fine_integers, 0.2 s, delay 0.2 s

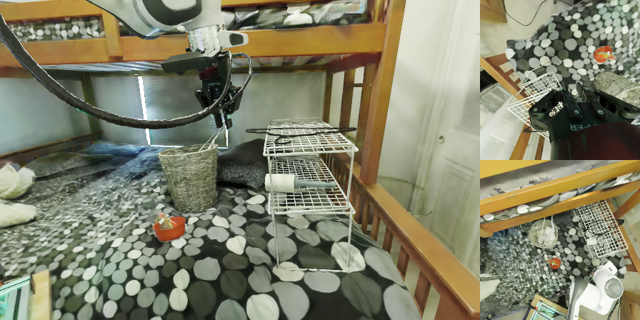R 555 26 436, 19 2 -98, -33 94 -5, 28. Camera 224 -488 528, 57 77 -30, 80 -60 -1
55510,2616,43568,-4994,29067,-193,2811

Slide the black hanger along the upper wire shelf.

69698,3700,44555,-7257,27462,-32,2802
